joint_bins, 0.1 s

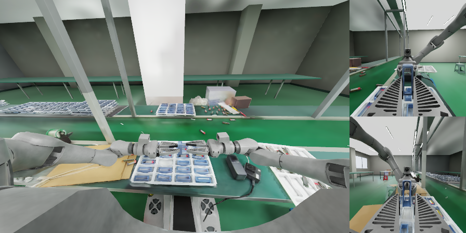R joints -52 -60 -70 -79 67 36 69, 155 -43 145, 0 100 0, 100 0 1, 38. L joints 22 57 119 -78 -81 -54 -60, 153 23 142, 0 -100 0, -100 0 0, 25. Base. Camera -236 24 577, 86 2 -50, 1 -100 -2

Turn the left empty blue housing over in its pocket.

128 128 127 128 128 128 128 84 128 128 128 128 128 128 128 0 128 128 128
